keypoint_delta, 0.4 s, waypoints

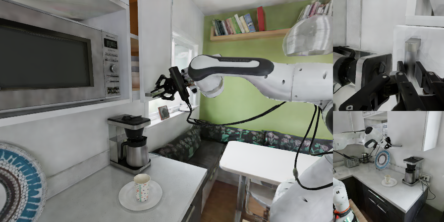R -59 78 793, -84 45 31, -42 -90 15, 17. Camera 613, 0 20 98, 100 -1 0

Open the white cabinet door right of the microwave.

R576503514479480456493510447
